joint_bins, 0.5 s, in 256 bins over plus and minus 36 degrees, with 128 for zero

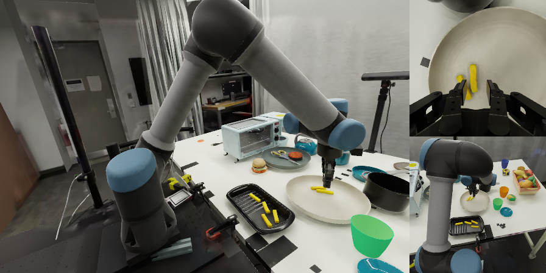R joints -205 -53 99 -136 -90 34, 627 -141 67, 0 0 -100, -86 -51 0, 30. Camera 9 -432 478, 41 86 -30, 87 -47 -14

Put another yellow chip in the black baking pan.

128 127 130 126 128 128 89
